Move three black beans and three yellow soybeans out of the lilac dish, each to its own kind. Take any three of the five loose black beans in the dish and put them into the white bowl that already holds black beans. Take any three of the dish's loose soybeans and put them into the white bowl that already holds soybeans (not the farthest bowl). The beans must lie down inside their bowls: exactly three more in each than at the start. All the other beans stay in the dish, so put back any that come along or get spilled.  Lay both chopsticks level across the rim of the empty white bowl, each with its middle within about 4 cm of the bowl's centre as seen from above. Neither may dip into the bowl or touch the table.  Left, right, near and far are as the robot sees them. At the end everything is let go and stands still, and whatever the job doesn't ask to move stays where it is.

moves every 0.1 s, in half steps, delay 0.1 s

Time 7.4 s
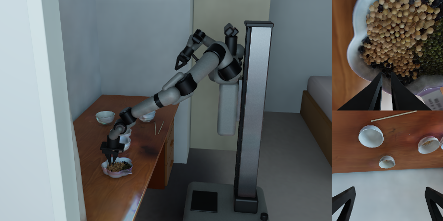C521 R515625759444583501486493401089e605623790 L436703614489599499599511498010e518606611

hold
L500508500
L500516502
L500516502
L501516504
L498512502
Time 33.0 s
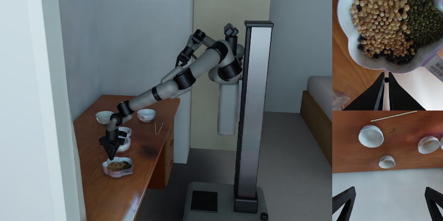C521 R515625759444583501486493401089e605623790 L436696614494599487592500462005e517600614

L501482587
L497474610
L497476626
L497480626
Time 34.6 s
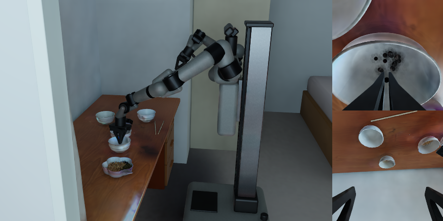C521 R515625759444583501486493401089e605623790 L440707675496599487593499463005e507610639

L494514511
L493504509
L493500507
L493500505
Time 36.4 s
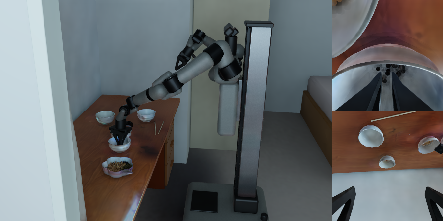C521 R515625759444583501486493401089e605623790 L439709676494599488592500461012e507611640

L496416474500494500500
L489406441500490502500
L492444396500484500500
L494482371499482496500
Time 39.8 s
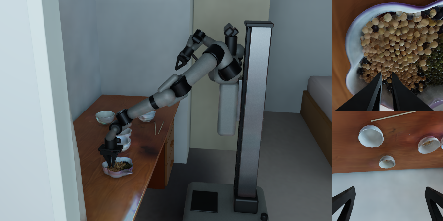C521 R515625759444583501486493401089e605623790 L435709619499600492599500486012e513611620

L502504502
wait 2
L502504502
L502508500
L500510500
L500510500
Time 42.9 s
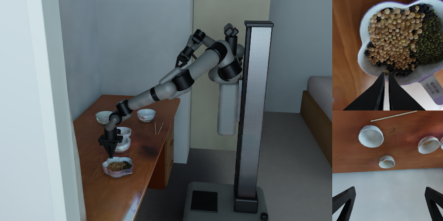C521 R515625759444583501486493401089e605623790 L435697619499600492599500486004e515602615

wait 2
L500494526502500502500
L500490553
L498484589505502505500
L495480612505504507500
L494480628507504509500
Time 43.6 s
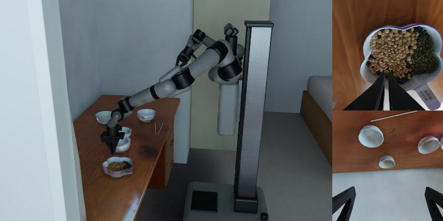C521 R515625759444583501486493401089e605623790 L437695632498600494599501488004e515601617

L491480627507504509500
L493484623507504509500
L495488622507502509500
L499492626505502507500
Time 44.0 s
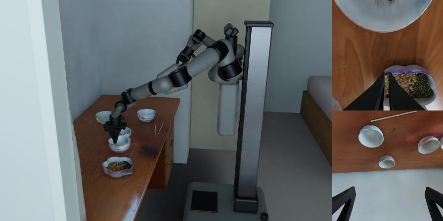C521 R515625759444583501486493401089e605623790 L436692652494600498599505487004e513600621

L500492628505504505500
L498494630505504507500
L498498630505504507500
L498504628507502507500
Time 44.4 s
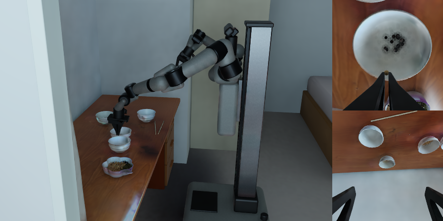C521 R515625759444583501486493401089e605623790 L437691675492600500599508487004e509603631

L497510626505502507500
L498518616505502505500
L502520615505502505500
L500534589503502506500
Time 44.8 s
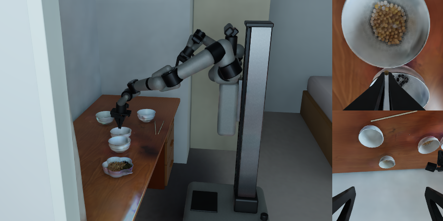C521 R515625759444583501486493401089e605623790 L437692697489599503598511487004e506607645

L500550565
L501564532
L500566514
L499552508
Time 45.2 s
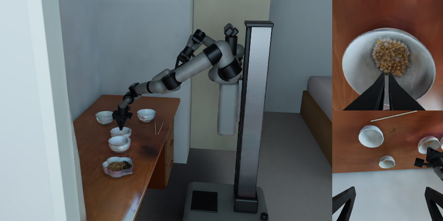C521 R515625759444583501486493401089e605623790 L437703707488599503598513487004e506614656

L499536508
L498516512
L496504511
L495500507
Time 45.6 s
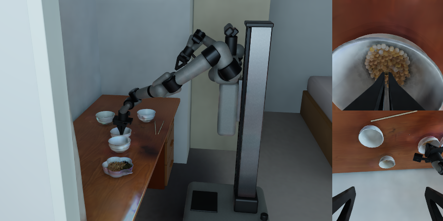C521 R515625759444583501486493401089e605623790 L438707707488599504598512487004e506617658

L495500507
L495500507
L495502507
L499502504
hold
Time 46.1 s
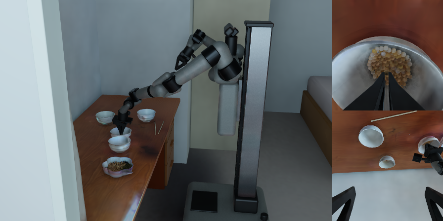C521 R515625759444583501486493401089e605623790 L437707708487599504598513486004e507617659

hold
hold
L500500500502500502507
L500500500502500500507
L500500498500500500505
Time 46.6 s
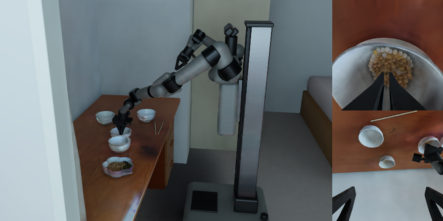C521 R515625759444583501486493401089e605623790 L437707708486599505598515486008e507618659

hold
hold
hold
L502474500
L500446500
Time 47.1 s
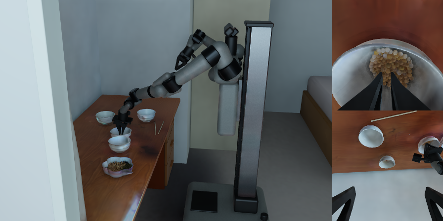C521 R515625759444583501486493401089e605623790 L438707708487599505598514486010e506616656

L494422473500492500500
L487412445502486500500
L489450403502478498500
L489486378501474496500
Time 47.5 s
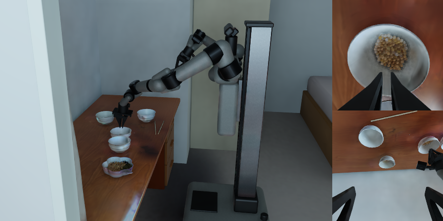C521 R515625759444583501486493401089e605623790 L438694704487599507599514491010e506611649

L492504372501472496500
L493504378503472495500
L492500384505472495500
L492500384505470495500
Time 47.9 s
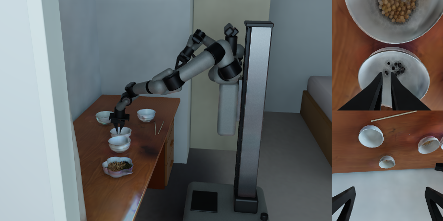C521 R515625759444583501486493401089e605623790 L436694681490599507599510509010e507608634

L496502381504470497500
L496502383504472497500
L496502383503472495500
L496500383503472495500
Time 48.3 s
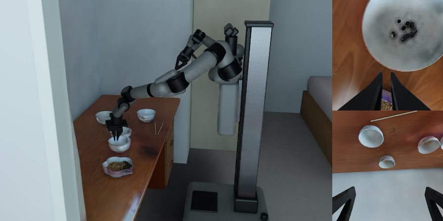C521 R515625759444583501486493401089e605623790 L435694658491599508596506528010e511607623

L497502391505474495500
L497504391505476495500
L501522415503480495500
L503536439503486495500
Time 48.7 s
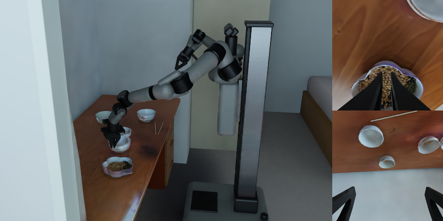C521 R515625759444583501486493401089e605623790 L434694637492599509590503544010e514606616

L504546475503494495500
L503546495
L500532512
L500520512
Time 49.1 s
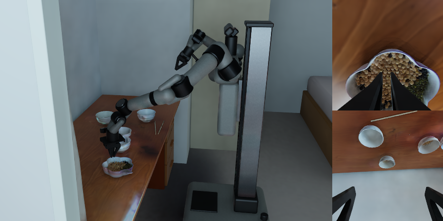C521 R515625759444583501486493401089e605623790 L435702631494599511587500549010e514610616

L497512505
L496510501
L496506503
L499502504
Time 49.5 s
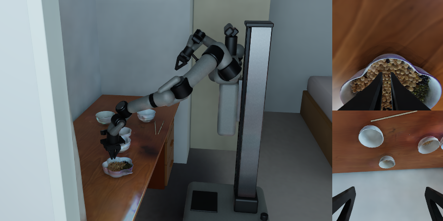C521 R515625759444583501486493401089e605623790 L435704632494599511587500549010e514611617

L496500503
hold
hold
hold
hold
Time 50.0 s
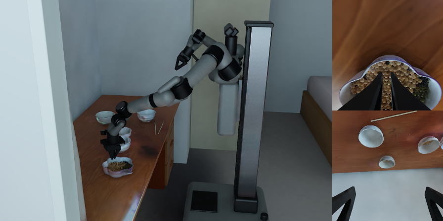C521 R515625759444583501486493401089e605623790 L435704632494599511587500548010e514612617

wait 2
L500508500
L500514500
L502514502
L502512502
L498510502
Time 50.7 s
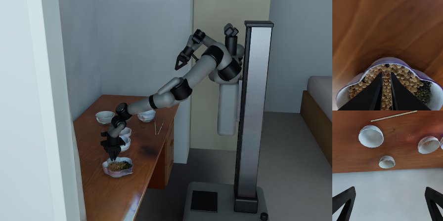C521 R515625759444583501486493401089e605623790 L435707632494599511588500548010e514613618

L498510500
L500512502
L500512502
L500510500
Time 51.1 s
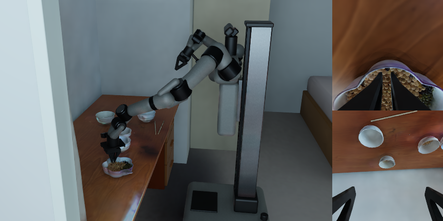C521 R515625759444583501486493401089e605623790 L435709632494599511588500548010e513614619

L500506500
hold
hold
hold
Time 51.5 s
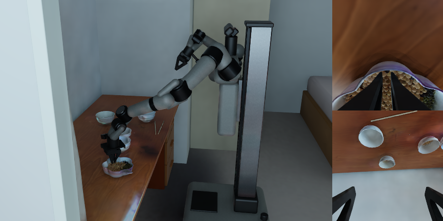C521 R515625759444583501486493401089e605623790 L435710632494599511587500548010e513615619

L498502500
L498504500
L500506500
L502510500
L502508500500500500496
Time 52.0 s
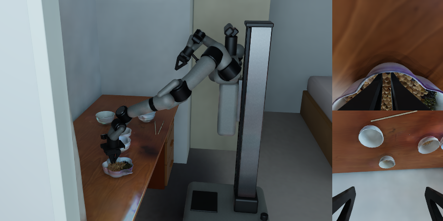C521 R515625759444583501486493401089e605623790 L435710632494599511588500548010e513615620

L500504500
L502504500
L504504501
L504504501
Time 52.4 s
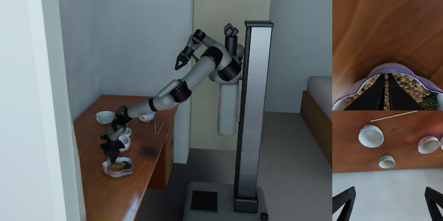C521 R515625759444583501486493401089e605623790 L434711632493599511588501548004e513616620

L504504501
L504500501
L504496501
L504486497
L504478497
L506458487
L507440477
L501424478
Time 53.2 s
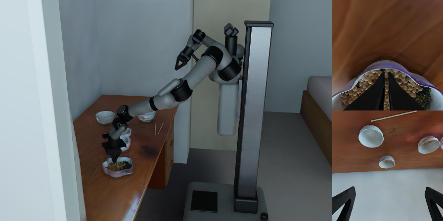C521 R515625759444583501486493401089e605623790 L436708632494599511588500547004e514613617

L498422484
L499450494
L498476498
L504494497
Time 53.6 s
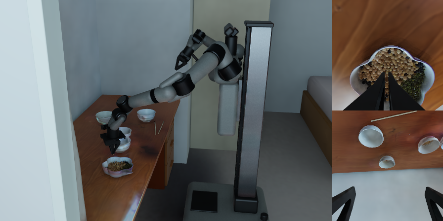C521 R515625759444583501486493401089e605623790 L435696630492599511588502547004e516607613

L506498499
L506498497
L506498497
L504498497
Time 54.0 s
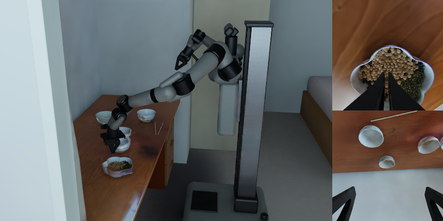C521 R515625759444583501486493401089e605623790 L435696630493599511588501548004e516606613

hold
hold
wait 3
L500494526
L500490555498500502500
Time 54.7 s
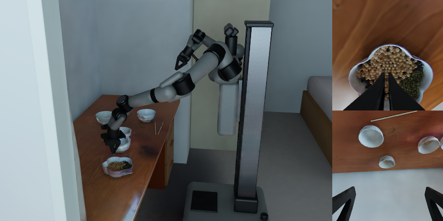C521 R515625759444583501486493401089e605623790 L436696630494599511587500549004e516606614

L498482591
L492476619497502509500
L491474627497502509500
L493478627497504507500
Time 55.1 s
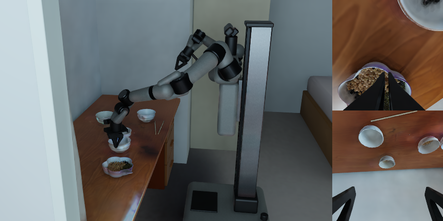C521 R515625759444583501486493401089e605623790 L437694646493599509587502550004e513607618

L493484625499502506500
L493484627499502506500
L495488626
L497494624499502504500
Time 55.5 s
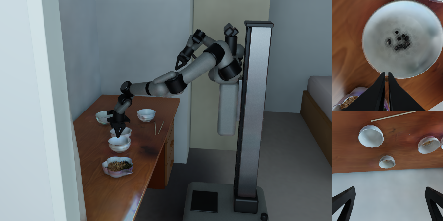C521 R515625759444583501486493401089e605623790 L438691669491599507587504549004e509609629

L492500621497500507500
L495506622497502507500
L499514622497502507500
L502518615
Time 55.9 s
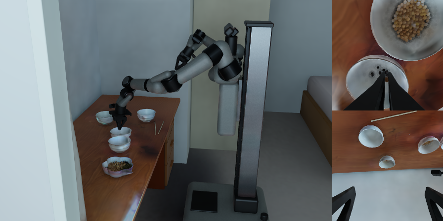C521 R515625759444583501486493401089e605623790 L437692695488599506587507549004e505613648

L501534587
L500548567
L499562535
L502564514
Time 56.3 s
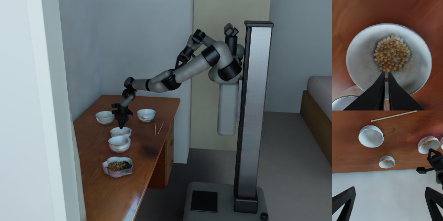C521 R515625759444583501486493401089e605623790 L437698707488599505587508549004e506615663

L501548508
L501534506
L498516510
L497506509
